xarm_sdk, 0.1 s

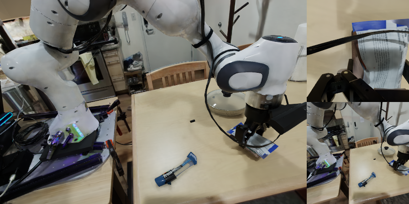R 637 -272 41, 0 0 -100, -97 -26 0, 75. Camera 304 -588 494, 6 84 -54, 97 -17 -16
arm.set_servo_cartesian([637.1, -272.0, 41.3, 179.7, 0.1, -75.2])
arm.set_gripper_position(721)

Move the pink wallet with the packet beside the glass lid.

arm.set_servo_cartesian([619.4, -242.3, 41.3, 179.7, 0.0, -75.2])
arm.set_gripper_position(330)
